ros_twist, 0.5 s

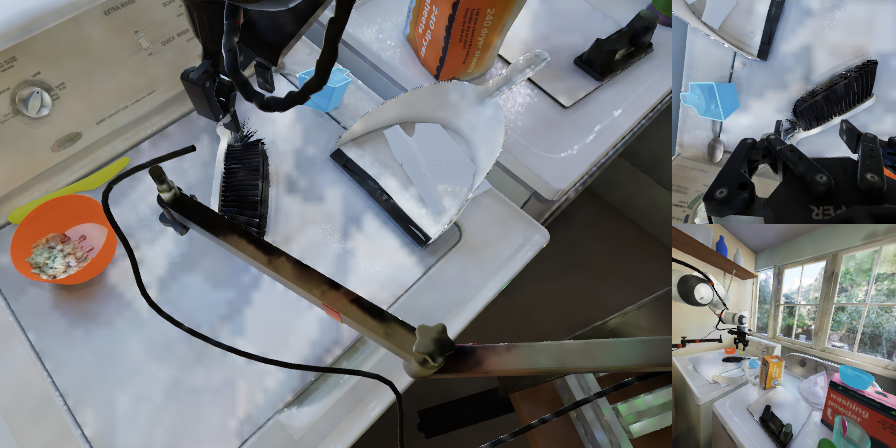R 561 -443 131, 0 2 -100, 71 70 1, 67. Camera 566 -62 533, -13 -44 -89, -96 28 0

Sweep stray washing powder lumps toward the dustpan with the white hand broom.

twist: {linear: {x: 0.009, y: -0.016, z: -0.006}, angular: {x: 0.00, y: 0.00, z: 0.68}}
gripper: {position: 0.061}
